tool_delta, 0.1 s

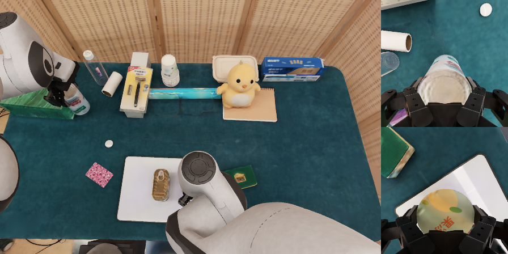R 22 785 99, 0 100 1, -57 1 -82, 79. L -413 719 405, 0 100 -1, -24 -1 -97, 63. Camera 856, 1 93 37, 100 -1 0

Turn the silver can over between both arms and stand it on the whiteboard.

R492502515499500498460 L500500500500500500460
